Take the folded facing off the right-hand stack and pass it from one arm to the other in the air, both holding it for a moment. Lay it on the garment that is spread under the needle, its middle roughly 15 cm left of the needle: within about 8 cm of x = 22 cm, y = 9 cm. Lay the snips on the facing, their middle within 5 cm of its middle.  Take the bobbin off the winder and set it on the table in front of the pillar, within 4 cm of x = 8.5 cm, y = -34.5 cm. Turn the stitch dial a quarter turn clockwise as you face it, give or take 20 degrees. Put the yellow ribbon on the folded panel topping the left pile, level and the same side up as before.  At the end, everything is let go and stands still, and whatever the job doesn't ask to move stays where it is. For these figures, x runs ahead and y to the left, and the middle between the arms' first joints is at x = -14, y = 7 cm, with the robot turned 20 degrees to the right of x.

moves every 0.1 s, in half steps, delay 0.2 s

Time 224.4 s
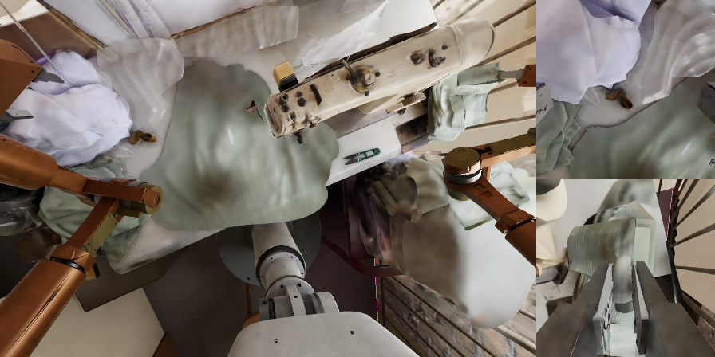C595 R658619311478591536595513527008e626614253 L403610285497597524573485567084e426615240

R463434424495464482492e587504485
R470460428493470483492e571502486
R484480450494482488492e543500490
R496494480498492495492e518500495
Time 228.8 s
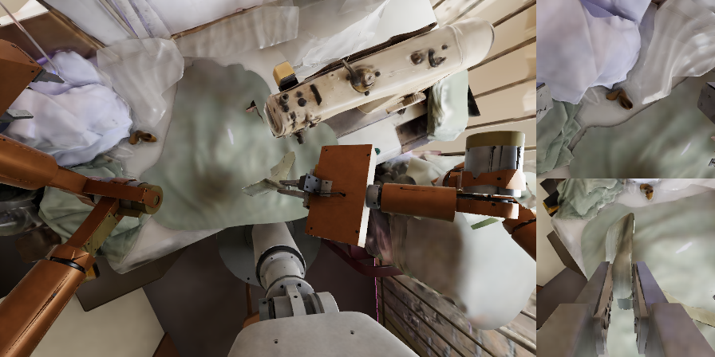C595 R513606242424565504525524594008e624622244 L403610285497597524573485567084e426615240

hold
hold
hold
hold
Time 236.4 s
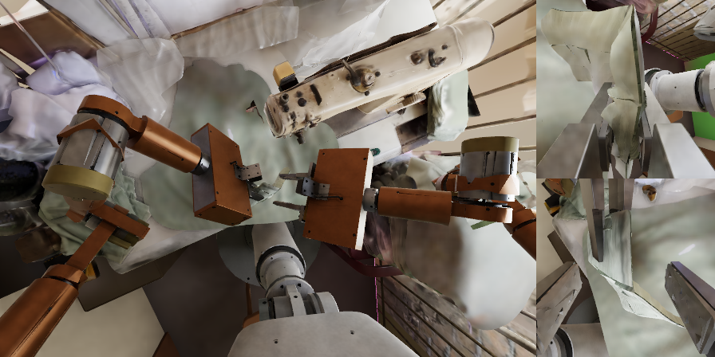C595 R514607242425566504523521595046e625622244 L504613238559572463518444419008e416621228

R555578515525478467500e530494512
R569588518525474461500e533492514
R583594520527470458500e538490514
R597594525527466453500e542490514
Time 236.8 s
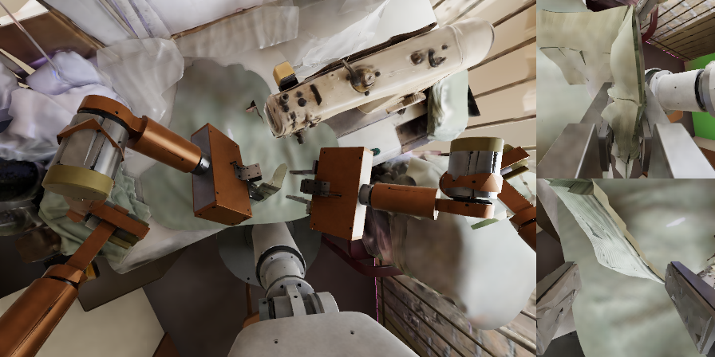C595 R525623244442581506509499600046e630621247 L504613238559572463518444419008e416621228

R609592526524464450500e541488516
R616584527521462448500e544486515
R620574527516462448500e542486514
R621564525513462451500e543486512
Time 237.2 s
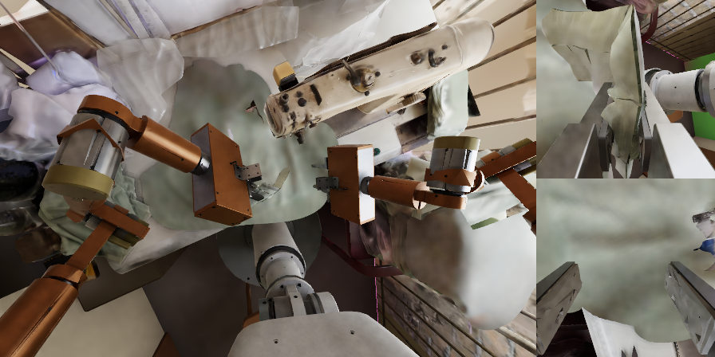C595 R551645250476597511473482595046e640618250 L504613238559572463518444419008e416621228

R618552522507464452500e542486509
R610540520504468455500e538486509
R597528516502472463500e533486509
R581520512501478470500e530488506
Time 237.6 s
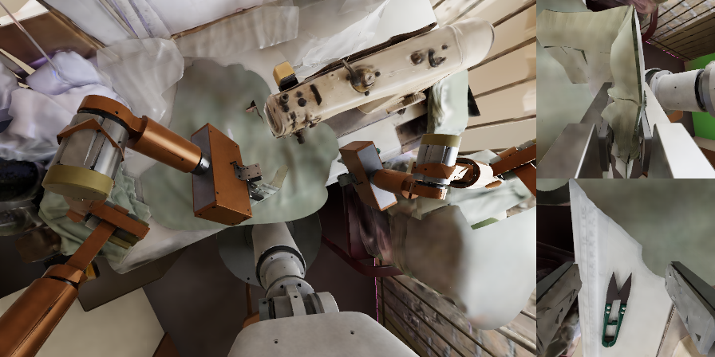C595 R573654254503599514447490584046e647616252 L504613238559572463518444419008e416621228

R560514509500486478500e521492503
R534506508500492487500e513496502
R512502503500496496500e504498502
hold
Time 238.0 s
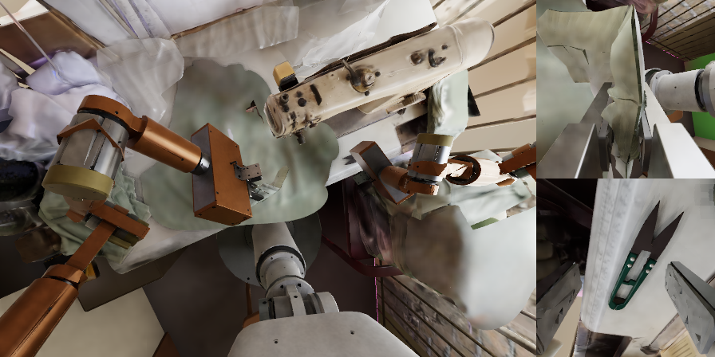C595 R585657256518597515436500577046e651614253 L504613238559572463518444419008e416621228

hold
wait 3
L498510508499500502492e497500501
L491536529496500509492e489494510
L477570556493498519492e477488520
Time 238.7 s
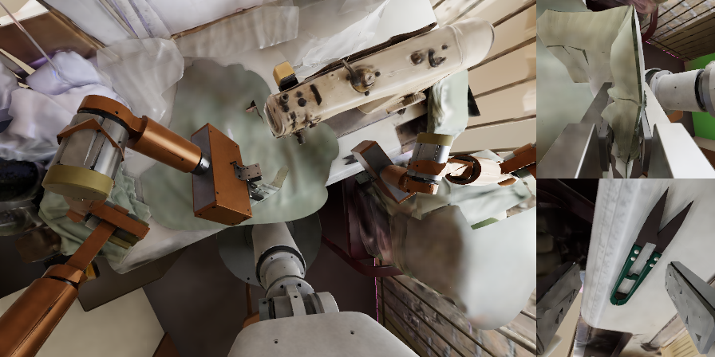C595 R586657256519597516436500577046e651614253 L504614239558572463518444419008e415621229

L460598578491496527492e469482527
L439614588490496531492e465478532
L421620590487494531492e462476533
L411614583487492531492e463474531
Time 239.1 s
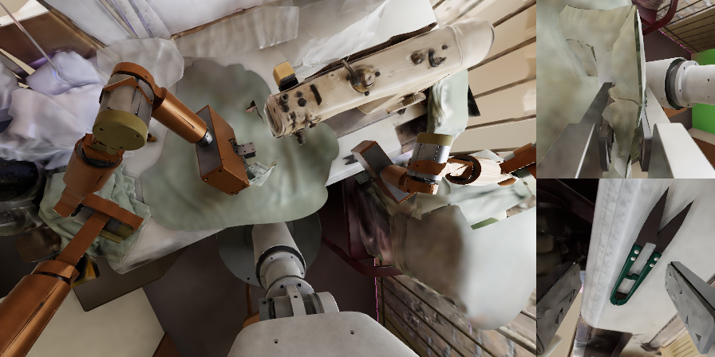C595 R586657256519597516436500577046e651614253 L494637256544579458531443424008e409617234

L410596572489492528492e466476528
L421572553490494520492e474480521
L449542533494496513492e485488513
L480516513e495494506
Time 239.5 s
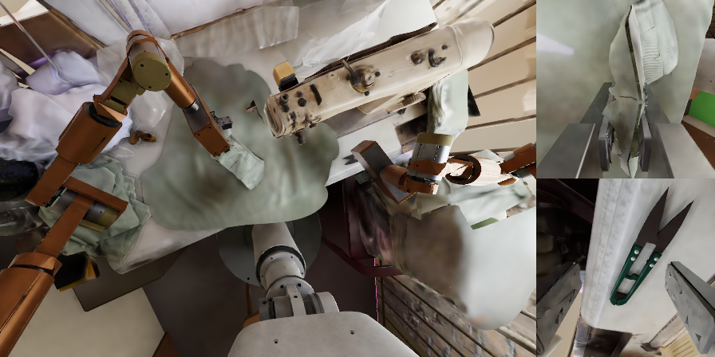C595 R586657256519597516436500577046e651614253 L478654269532583454544444430008e404614238

L496502503
hold
hold
hold
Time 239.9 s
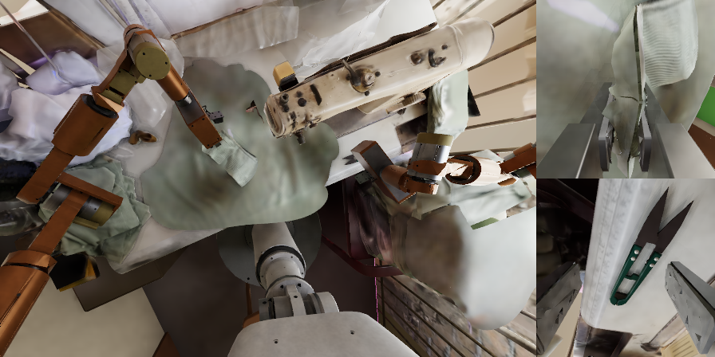C595 R586657256519597516436500577046e651614253 L476657270531583453546444431008e402612240

L496506505
L491512509
L489514510
L489512510
L495506506500500500518
L499502502500500500518
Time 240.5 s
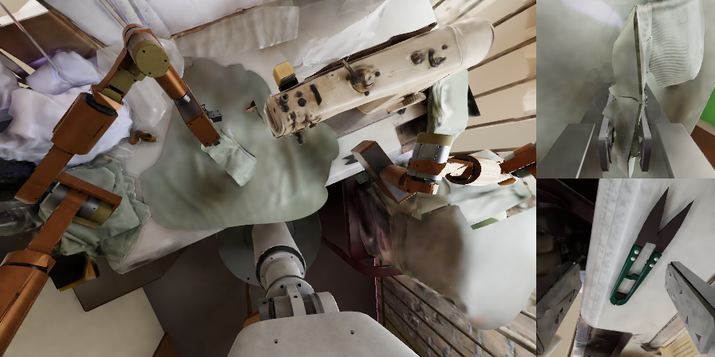C595 R586657256519597516436500577046e651614253 L474659272531583453546444431008e402612240

L500500500500500500508
hold
hold
hold
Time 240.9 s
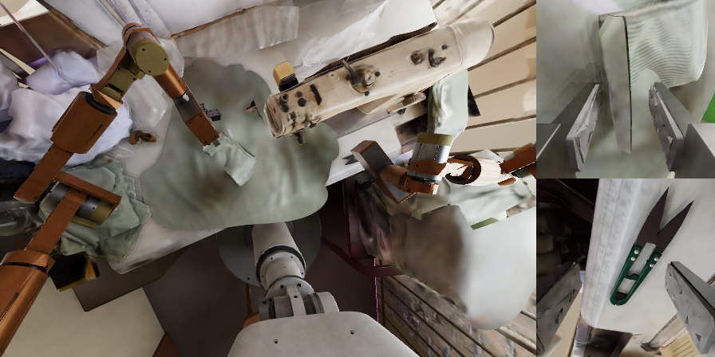C595 R586657256519597516436500577046e651614253 L474659272531583453546444431026e402612240

L495490506
L489482513
L490478515
L493486510
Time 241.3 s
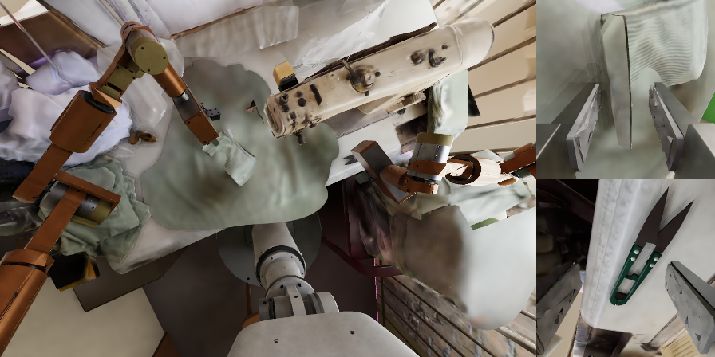C595 R586657256519597516436500577046e651614253 L473657274531583453546444431026e402611241

L495484506500500500509
L492476507500500500509
L491472509
L491474509
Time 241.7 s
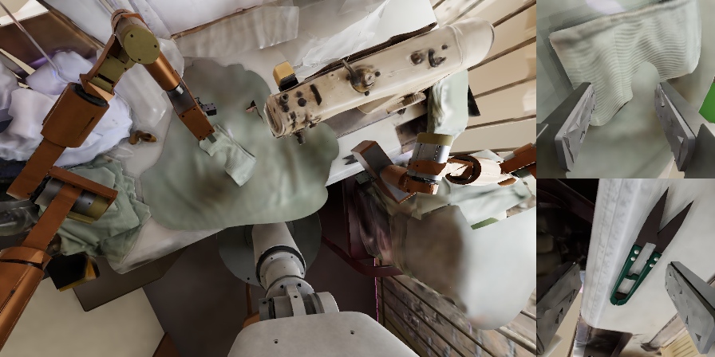C595 R586657256519597516436500577046e651614253 L471653275530583453545444431035e401610243

L494474508
L494474508
L494474504500500500509
L495472502500500500509
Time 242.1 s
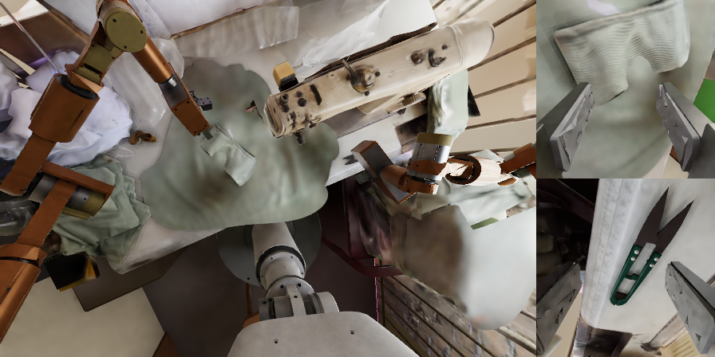C595 R586657256519597516436500577046e651614253 L470648277530583453545444431035e400608245

L496472500
L497482501
L499494502
hold
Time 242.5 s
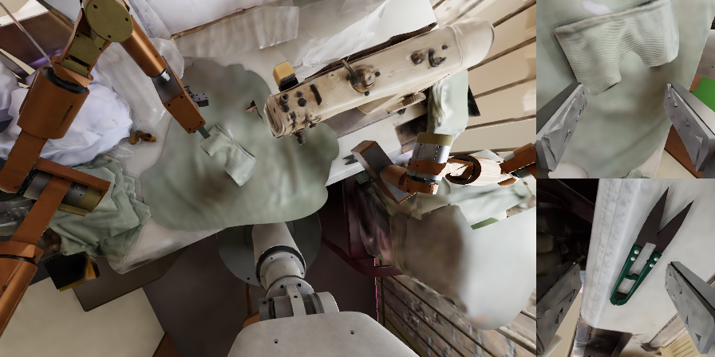C595 R586657256519597516436500577046e651614253 L469643277531583453545444431044e399606246

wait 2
L492506498504504502500e497502496
L475520497512512508500e492506489
L451538496520522514500e486512482
L429550495528532520500e480516473
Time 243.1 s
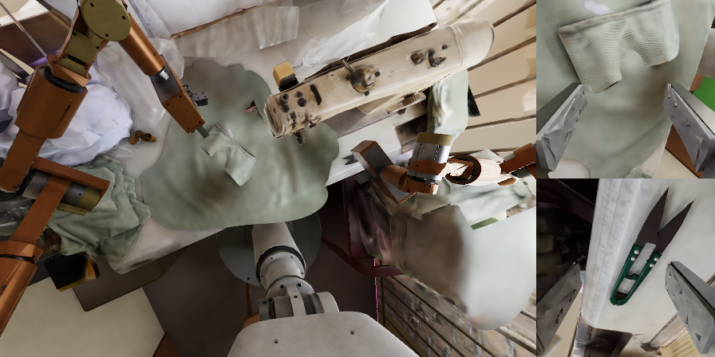C595 R586657256519597516436500577046e651614253 L465645277525587457543450425044e398607244

L411550495533540525500e475520465
L405544494533544529500e473522460
L404534496532548531500e471520459
L409520496529548532500e472520457
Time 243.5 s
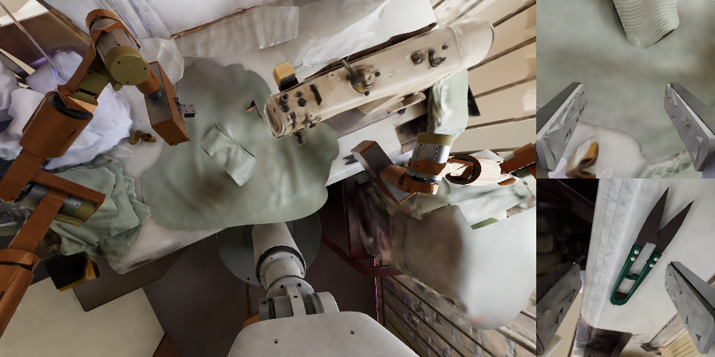C595 R586657256519597516436500577046e651614253 L449654277500596473527474407044e394610239

L417506493525546530500e472518457
L431496491522542528500e474516461
L446490492517534524500e479512465
L461490492512526517500e484508474
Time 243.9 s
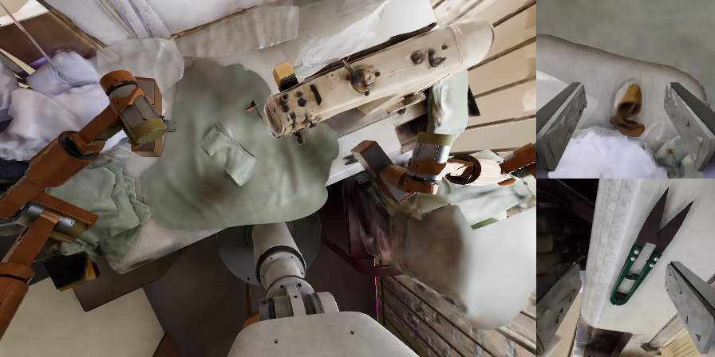C595 R586657256519597516436500577046e651614253 L432656276473596497495496400044e389614231

L478492496506514510500e490506484
L492498498503504504500e498502495
hold
hold
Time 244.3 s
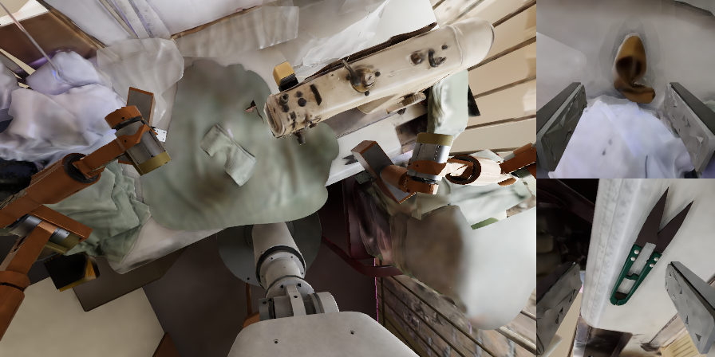C595 R586657256519597516436500577046e651614253 L426654275465594506484501401044e386615227

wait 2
R501500503498508499500e498498504
R500502509498524499500e496494509
R498502517500540500500e492490516
R499502520500548500500e491488518
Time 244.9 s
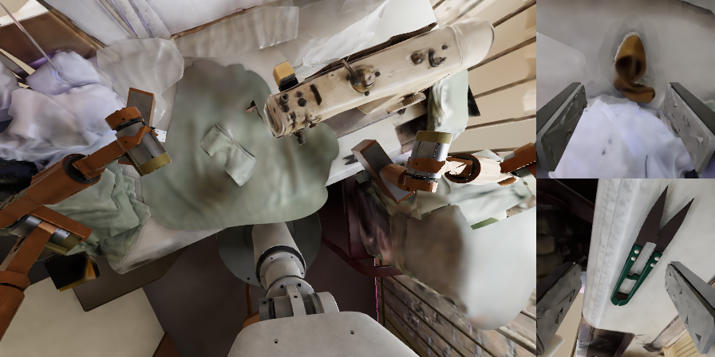C595 R586658257520597513442501582046e651613254 L426654275465594506484501401044e386615227

R499502520500546500500e492490516
R500500513500530500500e495492511
R499498506500510500500e497496505
hold
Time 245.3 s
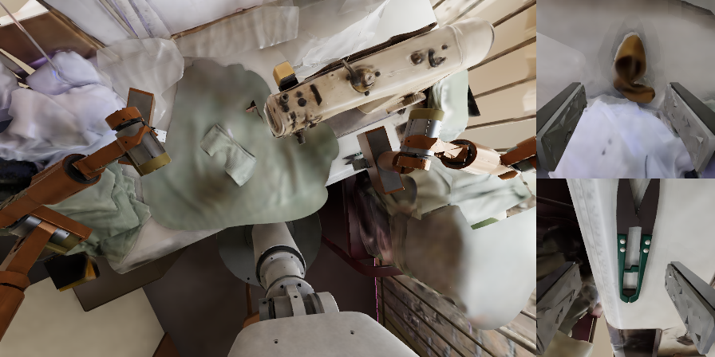C595 R586658261523597507470501595046e650611257 L426654275465594506483501401044e386615227

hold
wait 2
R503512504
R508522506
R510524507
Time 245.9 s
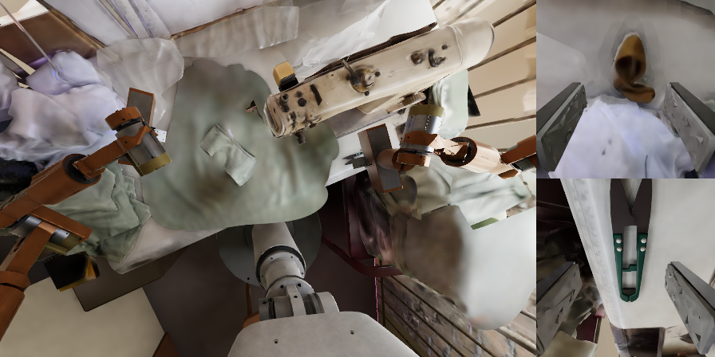C595 R586659262523597507470500595046e650611257 L426654275465594506483501401044e386615227

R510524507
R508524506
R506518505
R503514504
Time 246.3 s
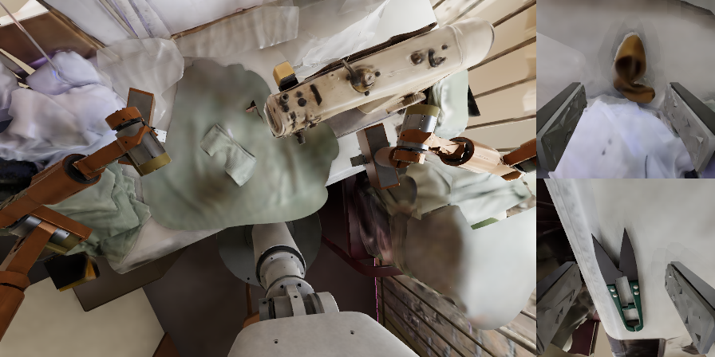C595 R587664263523597507470500595046e652611256 L426654275465594506483501401044e386615227

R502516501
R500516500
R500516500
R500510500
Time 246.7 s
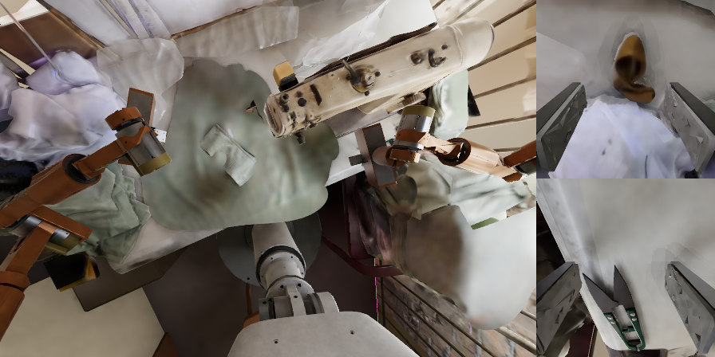C595 R588667263523597507470500596046e654611255 L426654275465594506483501401044e386615227

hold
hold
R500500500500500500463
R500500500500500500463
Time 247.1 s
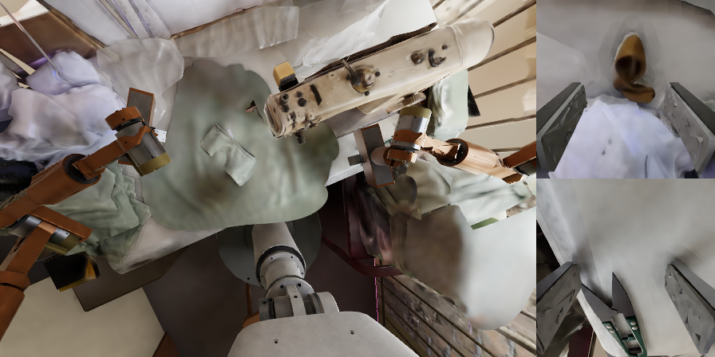C595 R588668263523597507470500596046e654612255 L426654275465594506483501401044e386615227

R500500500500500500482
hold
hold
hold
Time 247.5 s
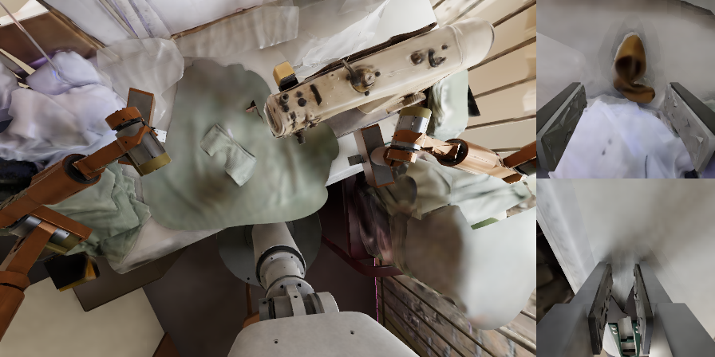C595 R588668263523597507470500596010e654612255 L426654275465594506483501401044e386615227

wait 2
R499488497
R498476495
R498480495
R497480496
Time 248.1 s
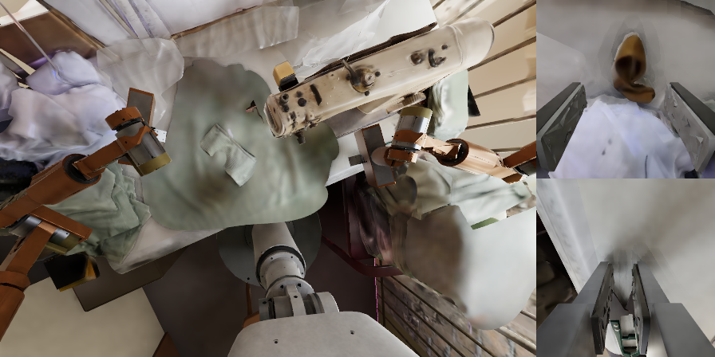C595 R588666263524597507471501596009e653611255 L426654275465594506483501401044e386615227

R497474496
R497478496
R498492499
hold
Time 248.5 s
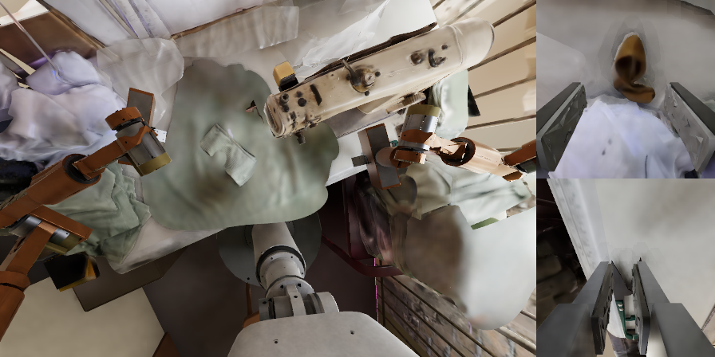C595 R588662262524597507471501596009e653611256 L426654275465594506483501401044e386615227

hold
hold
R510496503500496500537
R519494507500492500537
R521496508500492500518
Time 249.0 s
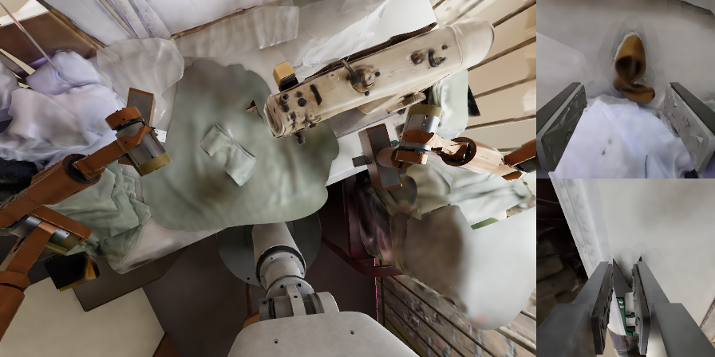C595 R588661262523597507469501595027e653610256 L426654275465594506483501401044e386615227

R519496507500494500500
R519496507500494500500
R517496506500494500500
R515496505500494500500
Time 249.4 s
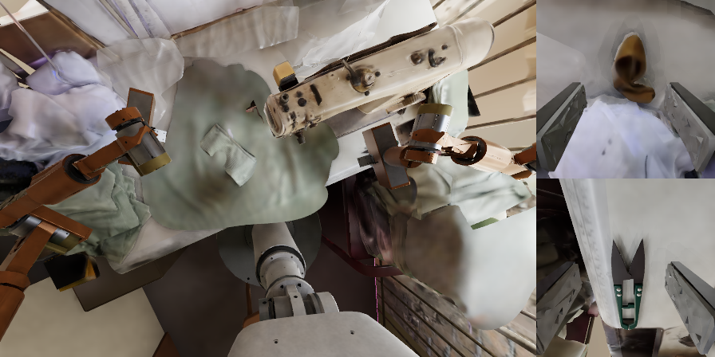C595 R593660264523597508464501593046e658609257 L426654275465594506483501401044e386615227

R513496506
R511498505500496500500
R512498503500496500500
R512498503502496501500
